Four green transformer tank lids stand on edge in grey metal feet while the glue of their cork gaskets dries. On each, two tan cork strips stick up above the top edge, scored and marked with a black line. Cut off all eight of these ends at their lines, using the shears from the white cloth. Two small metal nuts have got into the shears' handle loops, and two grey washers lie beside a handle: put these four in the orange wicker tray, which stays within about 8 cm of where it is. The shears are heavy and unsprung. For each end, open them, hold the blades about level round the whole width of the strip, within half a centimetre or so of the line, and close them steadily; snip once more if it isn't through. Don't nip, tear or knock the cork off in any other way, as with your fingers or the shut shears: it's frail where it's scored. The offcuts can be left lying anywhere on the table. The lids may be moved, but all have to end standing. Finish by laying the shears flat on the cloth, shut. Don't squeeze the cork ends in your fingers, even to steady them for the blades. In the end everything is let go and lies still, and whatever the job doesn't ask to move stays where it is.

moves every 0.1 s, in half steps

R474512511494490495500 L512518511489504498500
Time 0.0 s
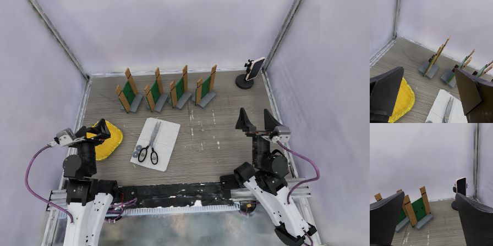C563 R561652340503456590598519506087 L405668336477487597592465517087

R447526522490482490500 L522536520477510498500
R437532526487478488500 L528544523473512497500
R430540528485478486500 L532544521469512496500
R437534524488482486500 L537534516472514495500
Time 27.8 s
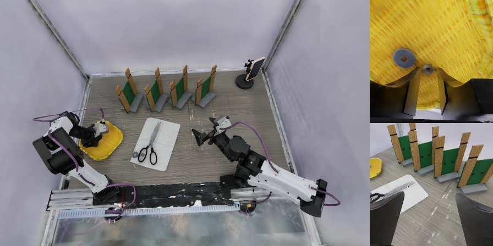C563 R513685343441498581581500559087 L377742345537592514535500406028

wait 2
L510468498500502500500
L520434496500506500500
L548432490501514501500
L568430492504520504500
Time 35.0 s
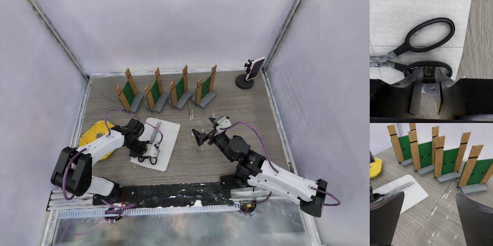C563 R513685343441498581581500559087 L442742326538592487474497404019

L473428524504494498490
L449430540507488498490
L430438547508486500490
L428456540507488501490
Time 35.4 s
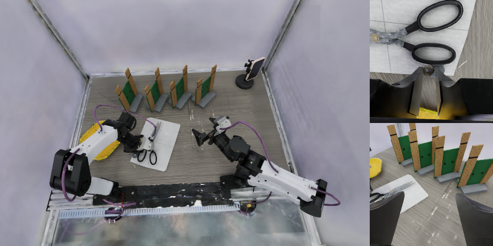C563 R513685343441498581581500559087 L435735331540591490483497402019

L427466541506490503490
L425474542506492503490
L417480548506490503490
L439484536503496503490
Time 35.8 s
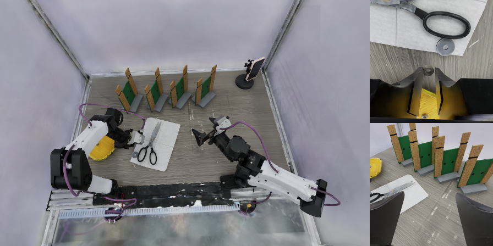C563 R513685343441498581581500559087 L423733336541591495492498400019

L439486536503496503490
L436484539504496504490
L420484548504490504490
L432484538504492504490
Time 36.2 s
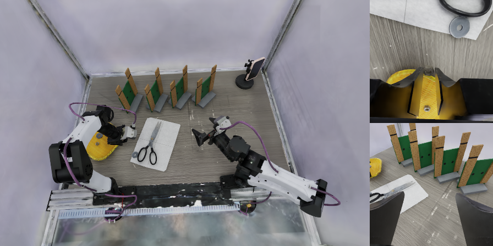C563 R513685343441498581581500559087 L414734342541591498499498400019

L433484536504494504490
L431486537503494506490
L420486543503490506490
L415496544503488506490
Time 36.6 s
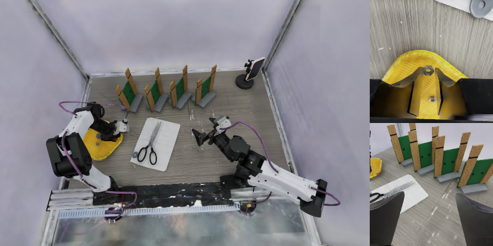C563 R513685343441498581581500559087 L404734348541591501506499400019

L428502534503492506490
L442504528502494504490
L454500523503498506490
L467502521505500507490
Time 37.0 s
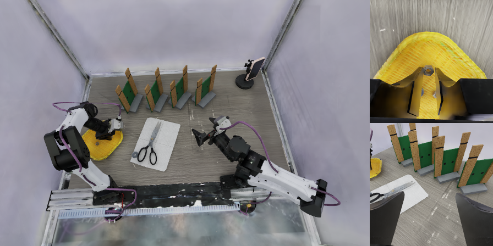C563 R513685343441498581581500559087 L397737350542591502511497401019

L477506516505502507490
L481510515505502507490
L481512512505502507490
L481514509505502507490
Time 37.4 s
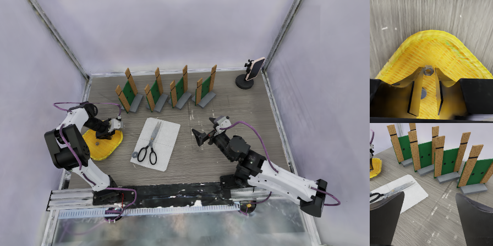C563 R513685343441498581581500559087 L396739352542591503511498401019

L482516505503502506490
L484520499
L486520495
L488514495
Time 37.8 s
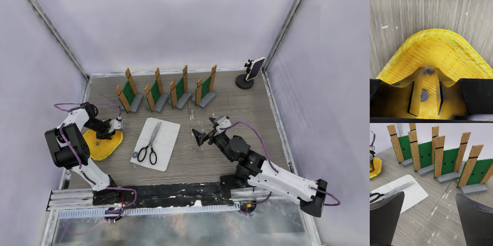C563 R513685343441498581581500559087 L396741353541591504510499401019

L487506496
L487502496
L488502495
L488502495
L488502495
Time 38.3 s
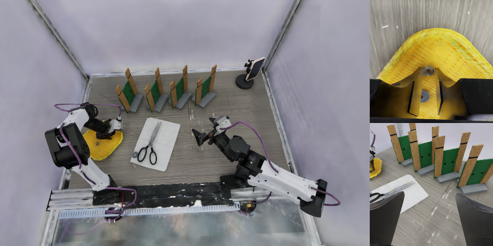C563 R513685343441498581581500559087 L395741353541591504510500401019

L490502493
L491502495
L494500495
L497500494
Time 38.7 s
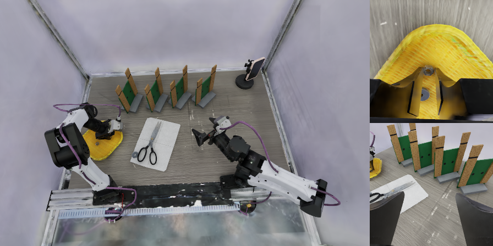C563 R513685343441498581581500559087 L394742353540592504510500400019

L498500496
hold
hold
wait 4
L501500499500498500514
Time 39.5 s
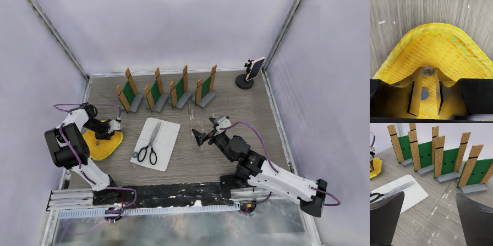C563 R513685343441498581581500559087 L394742353539592504510500400019

L501500499500498500509
L501498499500498500508
hold
L500496503
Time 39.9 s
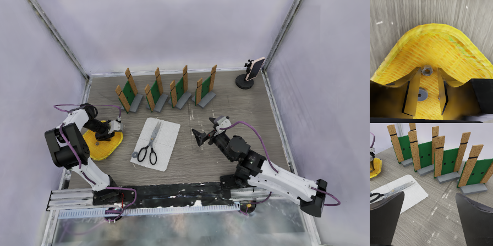C563 R513685343441498581581500559087 L394742352540592503510499400028

L500496503
L500496503
L510466495501502501500
L519436491502504504500
L544434476502512507522
L561438467505518510522
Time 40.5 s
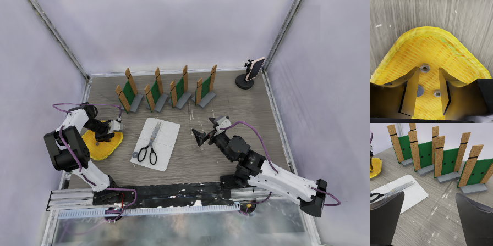C563 R513685343441498581581500559087 L397737350538592502508499400040

L565458465505520510516
L570482451499518510500
L567494448498518511500
L566496452499518513500
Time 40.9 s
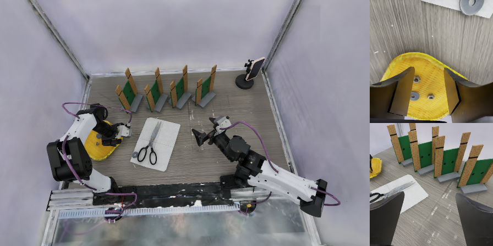C563 R513685343441498581581500559087 L409733342535594498496499400049

L568494456502518513500
L566494461505518513500
L564496464506516511500
L562498468506514511500
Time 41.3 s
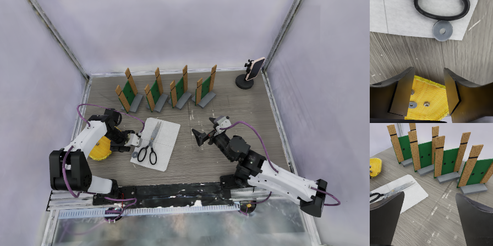C563 R513685343441498581581500559087 L420733334529595493484498401049

L554500474507512510500
L547502481507508510500
L539502484506506508500
L527500495507504507500
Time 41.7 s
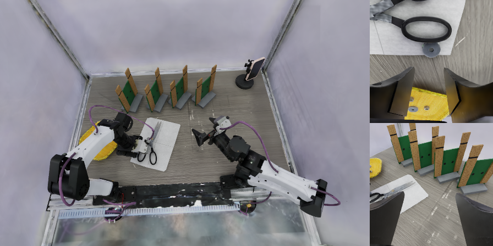C563 R513685343441498581581500559087 L428733329525596491477497403049

L518506501507502504500
L513512504507500504500
L513514504507502501500
L513514507507502501500
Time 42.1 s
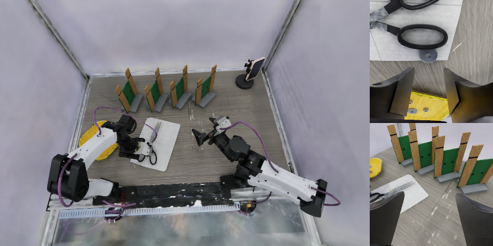C563 R513685343441498581581500559087 L429735327523597490476496403049

L514514508507502501500
L514514508508502500500
L514514508507504501500
L510510510507502501500
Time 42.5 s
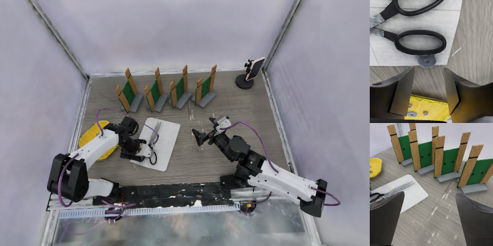C563 R513685343441498581581500559087 L431737326522597491475497403049

L509504514507502501500
L508502512506502500500
L506502511
L505502510
L506502508
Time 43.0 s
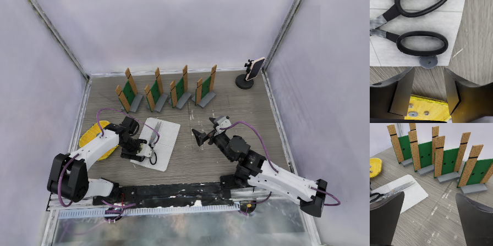C563 R513685343441498581581500559087 L431737327522597492475498403049

L506502508
L503502506
L502502504
hold
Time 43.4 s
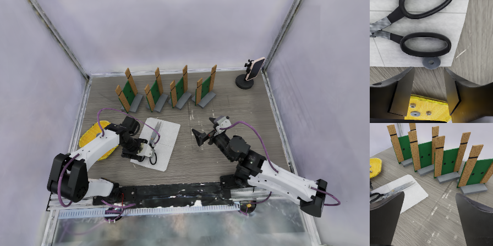C563 R513685343441498581581500559087 L432737328522597494474500403049

hold
hold
hold
hold
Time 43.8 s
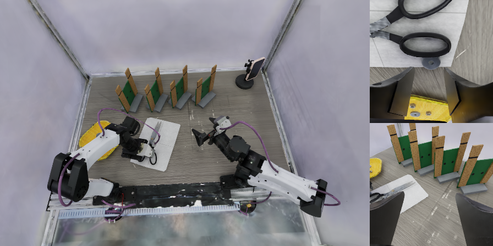C563 R513685343441498581581500559087 L432738328522597493474499403049

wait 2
L500504497
L500508494
L500512494
L500516494
L501516499
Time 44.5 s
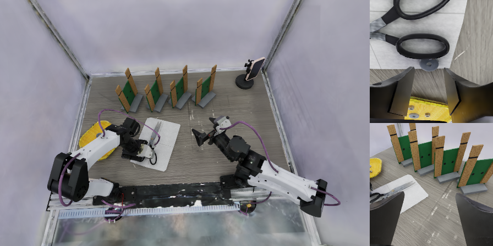C563 R513685343441498581581500559087 L431739327522597492474498403049

L501520499
L503516500
L501518499
L503516500
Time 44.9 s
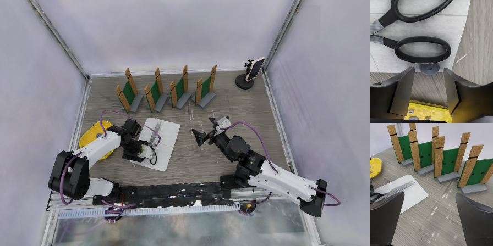C563 R513685343441498581581500559087 L432742327522597493474499404049

L501514499
L500510500
L500504500
hold
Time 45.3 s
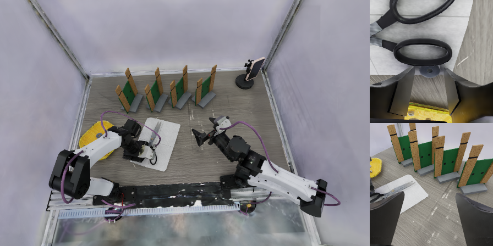C563 R513685343441498581581500559087 L432743327522597493474499404049

L500502497
L498502496
L498502496
hold
hold
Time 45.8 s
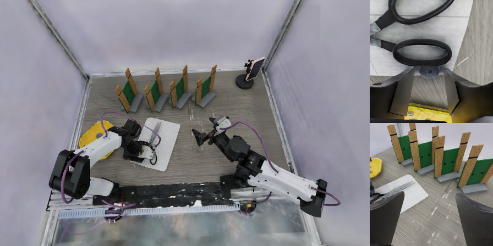C563 R513685343441498581581500559087 L432743327522597493474499404049

hold
L500500500499500501460
L500500500499500501460
L500500500499502501462
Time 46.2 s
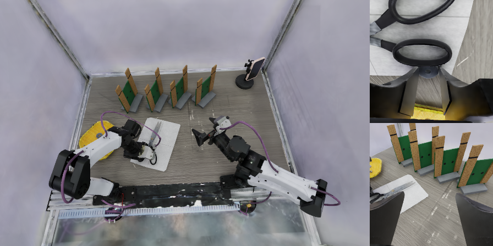C563 R513685343441498581581500559087 L432743327522597493474499403034

L500500500500502500468
L500500500500502500468
L500500500500502500468
L500480500
L500462500
L487444505500494500490
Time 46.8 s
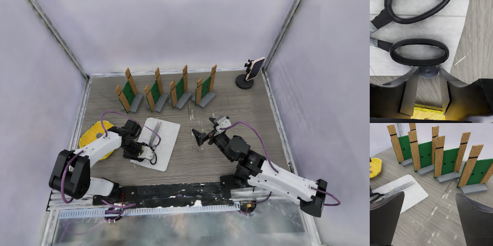C563 R513685343441498581581500559087 L431743326521597491474497404034

L478426515503486500490
L456430530507474498490
L435440535507462498490
L418460536504456498490
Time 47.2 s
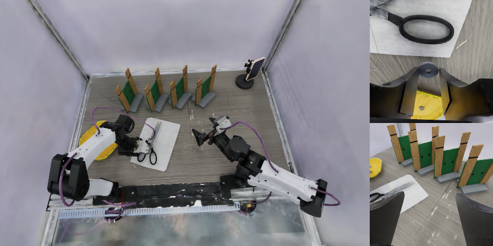C563 R513685343441498581581500559087 L425736329522597494487497401034

L414470537504454498490
L436476534506466500490
L436482536506466500490
L434484539504464501490
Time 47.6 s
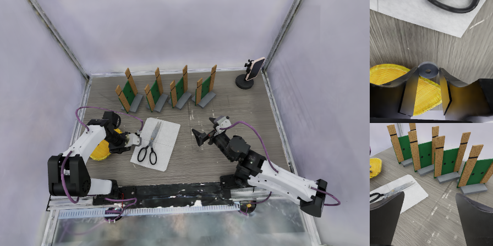C563 R513685343441498581581500559087 L414734332523597498508496400034

L442484536506468500490
L432484541506462500490
L431486542507462501490
L441486540508466500490
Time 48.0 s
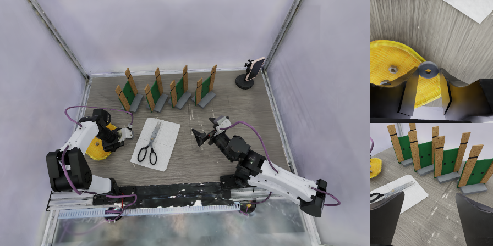C563 R513685343441498581581500559087 L404735336522597501526495404034

L442494542508468500490
L452498540510474501490
L455500540510474501490
L463506537511480502490
